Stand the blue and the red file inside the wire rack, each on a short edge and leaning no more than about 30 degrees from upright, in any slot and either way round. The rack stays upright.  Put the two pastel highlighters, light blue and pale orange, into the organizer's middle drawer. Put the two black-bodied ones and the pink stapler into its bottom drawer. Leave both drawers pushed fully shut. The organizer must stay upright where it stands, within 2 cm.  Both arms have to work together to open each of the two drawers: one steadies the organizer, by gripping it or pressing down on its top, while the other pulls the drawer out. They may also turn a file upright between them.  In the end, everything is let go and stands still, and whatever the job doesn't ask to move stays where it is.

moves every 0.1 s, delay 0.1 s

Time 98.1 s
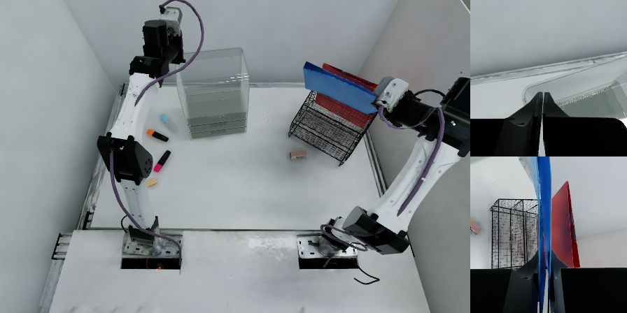C561 R591632365453538580550437560005 L455649439518532593598499481000

R510531514490498509496 L501496501
R509531514490497509496
R509531514490497510496 L499502500
R507529512491497510496 L499504500
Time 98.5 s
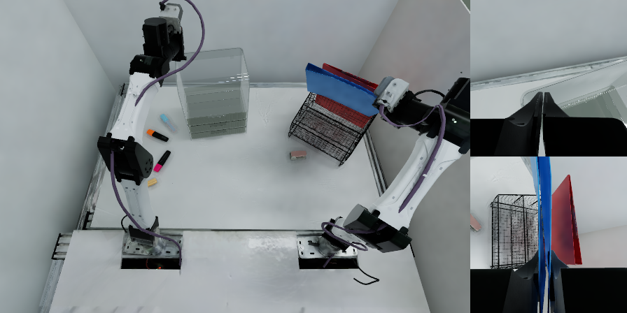C561 R593634367454540579550438560005 L455647439518530594598500481000

R505527510491497510496 L499504500
R502525508492497510496 L500504500
R501525508492497511496 L500503500
R501525508492497511496 L500503499
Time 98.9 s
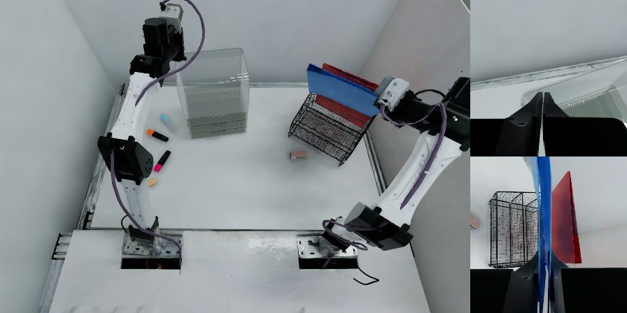C561 R594635367454540579550438561005 L455648440518530594598500481000

R501524508492497511496 L499502499
R501520507493497510496
R498513504496497508496
R495504500499498505496
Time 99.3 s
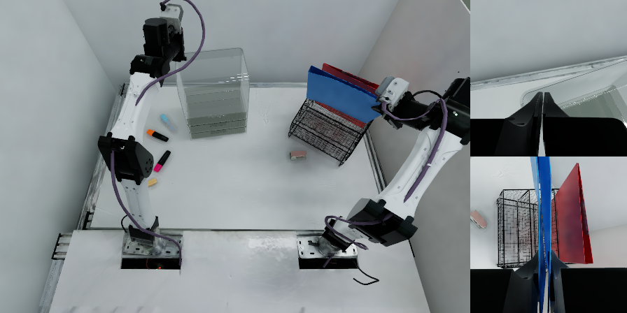C561 R596642370451543576554447565005 L455648440518530594598500481000

R493497498501498503496
R494494498
R495494498
R497495498
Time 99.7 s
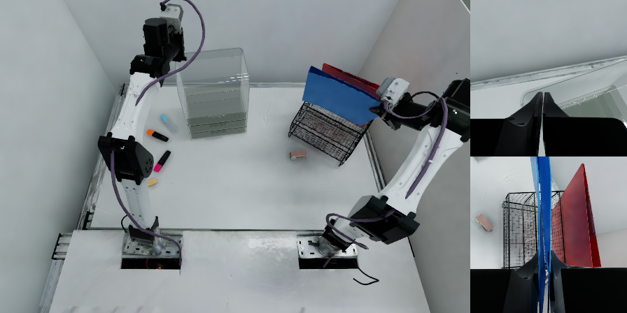C561 R595642370448542575554449566005 L455648440518530594598500481000

R498495498
R499496498
R500497499
R500498500
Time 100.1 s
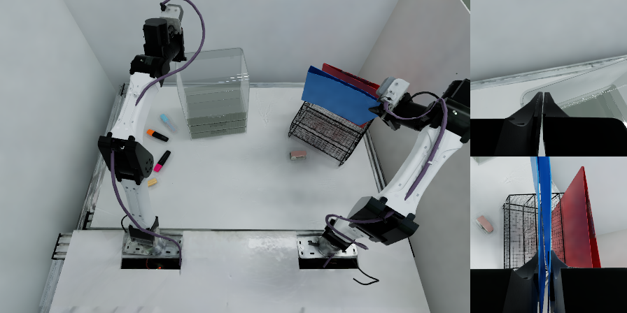C561 R594642369448541575554448566005 L455648439518531593598500481000

R501498500
R501498501
R501498500
hold
hold
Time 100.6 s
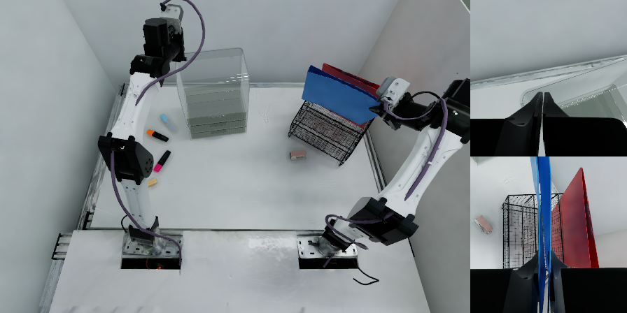C561 R594641369448541575554447566005 L455648439518531593598500481000

hold
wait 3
R505504503500502501496
R509508505501503502496
R513511507501504503496
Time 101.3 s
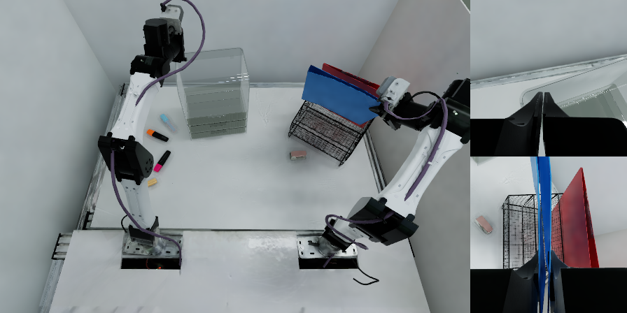C561 R594641369449541576554447565005 L455649439518531593598500481000

R516514508502504504496
R517513508502503505496
R516512508502502504496
R514510505502501504496
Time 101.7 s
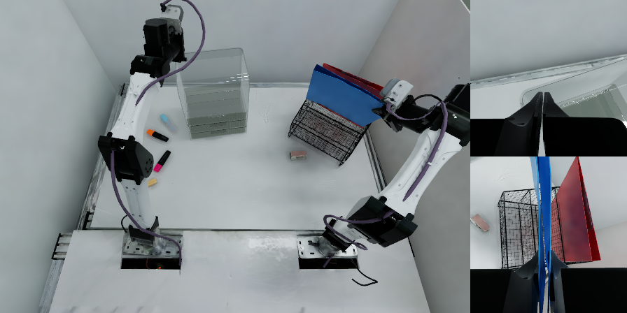C561 R599644370452539578559448562005 L455649439518531593598500481000

R513510504502500504496
R513513504501499504496
R514515504500498503496
R511518506499497504496
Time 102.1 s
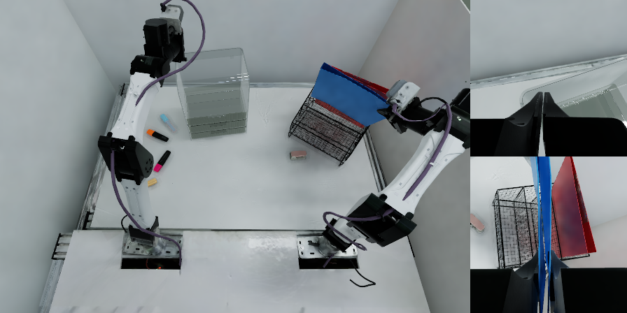C561 R603644370453537580561448560005 L455649439518531593598500481000

R509521507497497504496
R505520508497497504496
R504521509497498503496
R503523511496498503496
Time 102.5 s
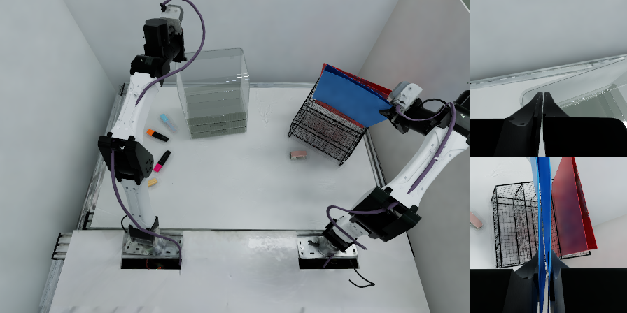C561 R605647371452538579561450561005 L455649439518531593598500481000

R503525514495499502496
R502524517494499501496
R502523517493500500496
R503522515493501500496
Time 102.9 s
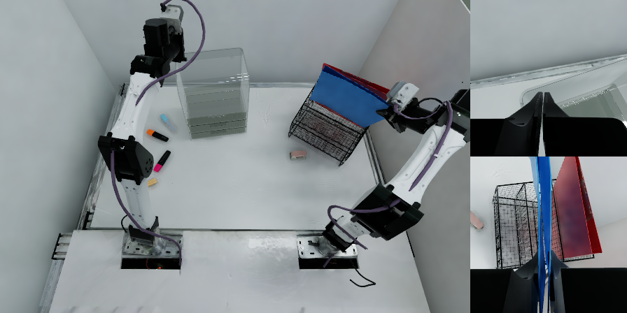C561 R604650374450539577560451564005 L455649439518531593598500481000

R505520511494502500496
R505519510494502500496
R504520511493502500496
R503521512493501500496
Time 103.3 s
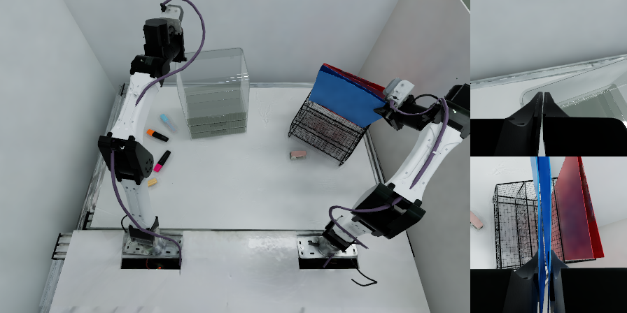C561 R604651376451541577560452564005 L455649439518531593598500481000

R503521513493501500496
R505518511494502499496
R506515508495502499496
R506512506496502499496
